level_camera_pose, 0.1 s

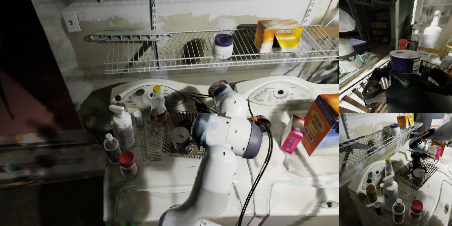R 51 1002 702, -82 23 -53, -54 3 84, 85. Camera 1102, 0 76 66, 100 -1 0
R513750425418523447446503584085

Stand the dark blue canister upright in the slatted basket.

R513751427418524447446501584045
